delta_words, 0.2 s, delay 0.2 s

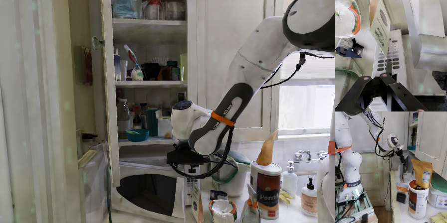R 73 333 757, 7 89 45, -99 0 14, 62. Camera 576, 0 8 100, 100 1 0

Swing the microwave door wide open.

R left 17 up 5 near 74 tipaway 2 ccw 8 close 1
